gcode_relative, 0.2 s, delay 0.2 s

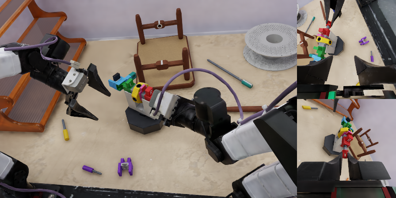R 250 -82 126, 57 81 -15, 70 -38 61, 17. L 224 97 152, -12 -83 -55, -93 29 -23, 77. Camera -250 -196 701, 65 21 -73, 14 -98 -16

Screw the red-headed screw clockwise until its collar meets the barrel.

T1 G91 G1 X0.2 Y-1.1 Z0.3 A3.9 B7.2 C0.3 S0.0
T2 G91 G1 X0.0 Y0.0 Z0.0 A0.0 B0.0 C0.0 S77.0
